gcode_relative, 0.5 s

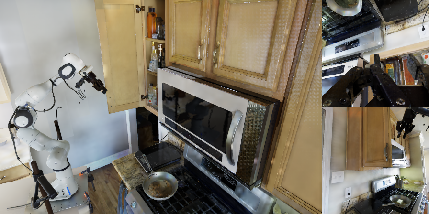R 374 93 738, 61 -19 -77, 29 96 -2, 46. Camera 268 -1373 1243, 31 86 -41, 94 -35 -1

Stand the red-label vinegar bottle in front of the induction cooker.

G91 G1 X61.4 Y-27.4 Z23.6 A0.1 B-2.8 C10.4 S45.7
